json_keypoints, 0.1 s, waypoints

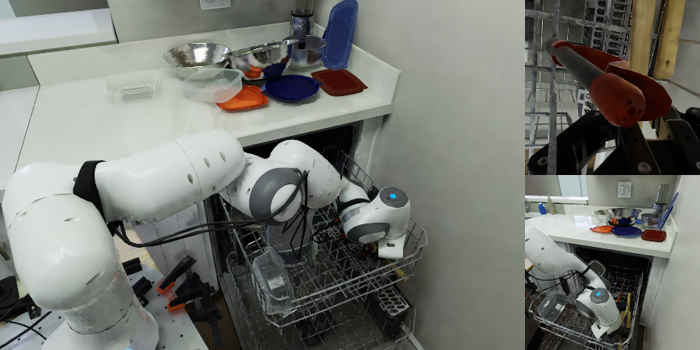R 760 -112 -369, 26 0 -97, 96 -8 25, 21. Camera 50 -420 547, 45 63 -64, 81 -59 -1
{"arm": {"points": [729.3, -112.6, -253.3, 740.3, -110.5, -374.5, 779.7, -113.6, -364.1]}}

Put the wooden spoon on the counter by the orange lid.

{"arm": {"points": [719.9, -107.8, -228.9, 741.9, -105.3, -347.2, 761.5, -106.8, -341.9]}}
